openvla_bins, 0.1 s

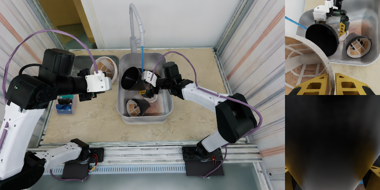R -1 -54 799, -86 0 51, 16 -95 27, 76. L -146 -36 568, 56 -6 83, 14 99 -3, 3. Camera 849, -1 -49 -87

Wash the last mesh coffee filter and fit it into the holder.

122 129 122 131 116 129 98 135 125 127 123 127 133 0
